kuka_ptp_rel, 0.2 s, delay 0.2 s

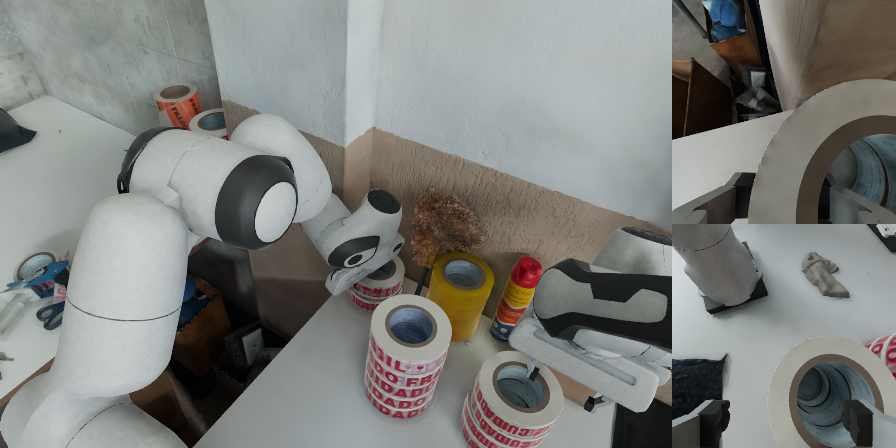R joints 10 -21 -6 -160 6 123 -113, 306 -266 219, -27 10 -96, 37 93 0, 77. L joints -14 32 -4 -118 28 150 -53, 566 120 81, 12 17 -98, 82 -57 0, 34. Camera -126 -6 873, 73 19 -66, 26 -97 0

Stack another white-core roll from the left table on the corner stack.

R: GRIP(78.0)
L: PTP_REL {A1 0.00, A2 -0.03, A3 -0.02, A4 -0.05, A5 0.00, A6 0.01, A7 -0.02}
L: GRIP(0.0)
